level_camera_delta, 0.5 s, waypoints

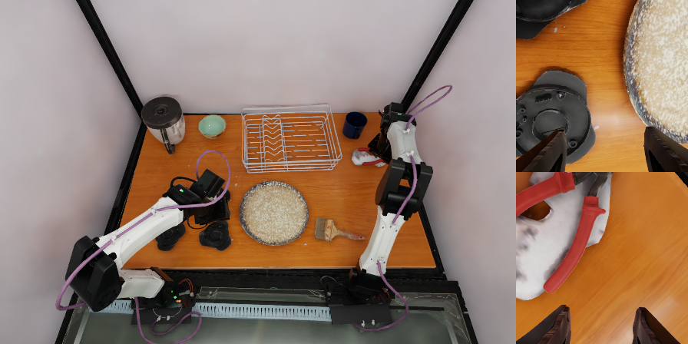R 444 863 606, 22 96 15, 67 -4 -74, 34. L -138 851 377, 25 94 24, 96 -27 7, 47. Camera 967, -2 84 54, 100 2 0

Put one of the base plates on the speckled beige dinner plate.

R456494414494421524510 L490536479487488508499
